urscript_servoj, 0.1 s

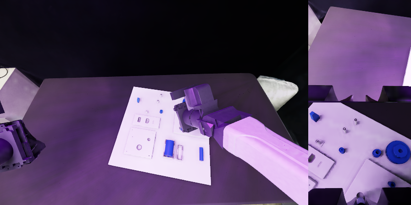R joints 16 104 70 -24 -1 -1, 396 -136 59, 52 15 -84, 29 -96 0, 14. L joints 13 74 65 -40 3 3, 319 313 182, 65 9 -75, 14 -99 0, 24. Camera 210 -1 554, 52 -5 -85, -9 -100 0
servoj([0.2790, 1.8065, 1.2155, -0.4146, -0.0109, -0.0114]) # right
rq_move(208) # right
servoj([0.2182, 1.2884, 1.1314, -0.6957, 0.0508, 0.0568]) # left
rq_move(174) # left

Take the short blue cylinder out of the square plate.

servoj([0.2828, 1.8137, 1.1844, -0.3673, -0.0108, -0.0079]) # right
rq_move(255) # right
rq_move(171) # left
